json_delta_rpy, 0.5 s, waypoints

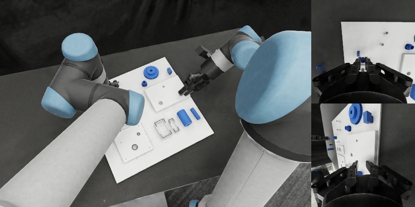R 509 -231 44, -14 73 -67, 13 -66 -74, 26. L 540 66 78, 0 0 -100, 18 -98 0, 12. Camera 161 -8 774, 41 -13 -90, -28 -96 0

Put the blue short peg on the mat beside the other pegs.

{"right": {"position": {"x": 0.1, "y": -0.1, "z": -0.2}, "rotation": {"roll": 0.0, "pitch": -0.1, "yaw": 0.0}}, "left": {"position": {"x": -38.3, "y": 167.4, "z": -37.6}, "rotation": {"roll": -0.1, "pitch": 0.0, "yaw": 0.0}, "grip": 0.00}}
